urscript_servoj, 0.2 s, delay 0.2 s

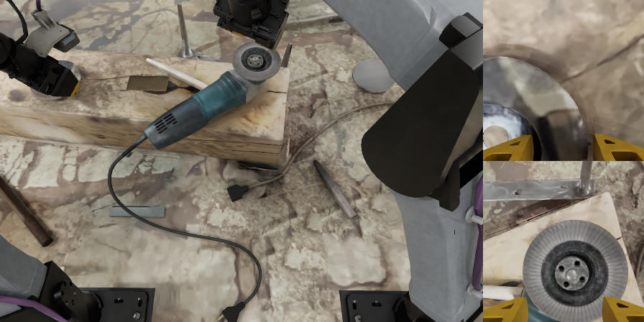R joints 36 131 135 -79 17 60, 430 -13 296, 39 -9 -92, -44 -89 -9, 38. L joints 21 120 90 -47 16 50, 431 381 172, 30 -18 -94, -50 -87 0, 30. Camera 42 0 638, 41 2 -91, 1 -100 -2
servoj([0.6199, 2.2827, 2.3542, -1.3712, 0.3051, 1.0534]) # right
rq_move(151) # right
servoj([0.3706, 2.0934, 1.5710, -0.8249, 0.2748, 0.8663]) # left
rq_move(172) # left

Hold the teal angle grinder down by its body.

servoj([0.6075, 2.3875, 2.4311, -1.4224, 0.2907, 1.0179]) # right
rq_move(152) # right
servoj([0.3706, 2.0872, 1.5904, -0.8497, 0.2748, 0.8662]) # left
rq_move(21) # left
